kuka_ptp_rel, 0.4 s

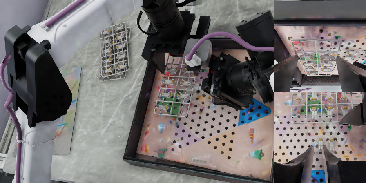R joints 30 105 52 4 -45 -39, 297 -16 46, 5 85 -53, 100 -6 0, 19. L joints -31 137 122 -76 0 -27, 360 71 51, -2 1 -100, -8 -100 -1, 76. Camera 2 -200 718, 36 44 -82, 21 -90 -39

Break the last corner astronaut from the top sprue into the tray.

R: PTP_REL {A1 10.13, A2 -0.62, A3 0.53, A4 4.77, A5 6.64, A6 9.35}
R: GRIP(18.2)
L: GRIP(36.1)
